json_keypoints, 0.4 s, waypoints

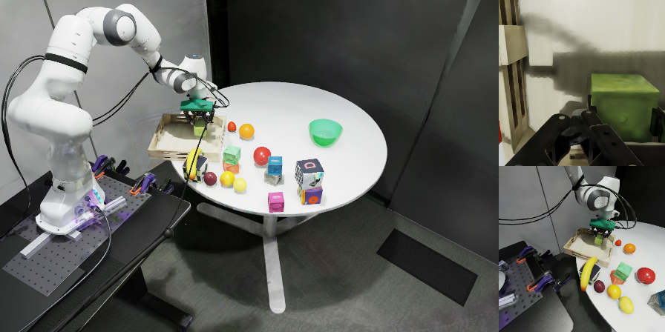R 621 -74 42, 0 0 -100, -41 91 0, 48. Camera -551 -917 1039, 68 34 -65, 46 -89 1
{"arm": {"points": [620.8, -74.3, 162.1, 635.1, -105.4, 42.1, 606.9, -43.2, 42.1]}}

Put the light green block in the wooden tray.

{"arm": {"points": [618.5, -74.6, 163.3, 637.5, -116.5, 43.3, 599.7, -32.8, 43.2]}}
